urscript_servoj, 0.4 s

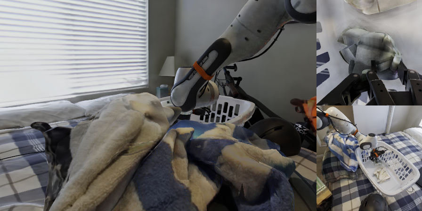R joints -24 51 -6 -91 8 151 -102, 629 -350 88, 12 -6 -99, -93 35 -13, 36. Camera 454 444 484, 30 -92 -25, -95 -31 1
servoj([-0.4217, 0.8872, -0.0969, -1.5911, 0.1345, 2.6290, -1.7857])
rq_move(151)

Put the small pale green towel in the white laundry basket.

servoj([-0.4440, 0.8817, -0.0744, -1.6468, 0.1513, 2.6832, -1.8120])
rq_move(253)
